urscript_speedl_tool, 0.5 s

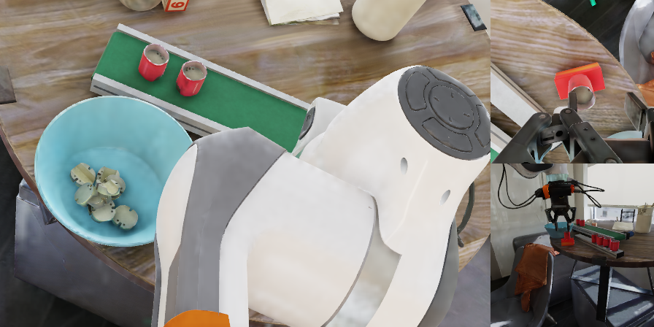R 213 631 223, -1 100 3, -84 1 -54, 54. Camera 711, 28 85 45, 95 -31 0

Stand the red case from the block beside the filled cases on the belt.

speedl(in_tool([0.010, -0.032, 0.013, 0.01, -0.32, 0.00]), a=5)
rq_move(101)
